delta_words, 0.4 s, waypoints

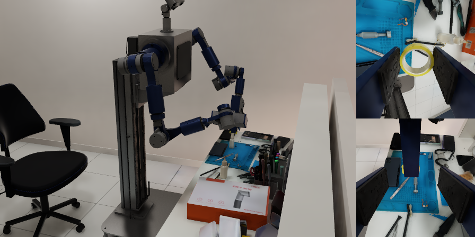R 266 656 1679, 26 58 78, 95 0 -32, 59. L 283 704 1741, -14 91 -39, -28 -42 -86, 36. Base. Camera 876, 0 34 94, 100 0 0

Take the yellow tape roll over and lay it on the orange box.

R right 14 down 45 away 65 tipaway 1 ccw 3 tipleft 2 close 1 L left 1 tipaway 0 close 6 B500500500
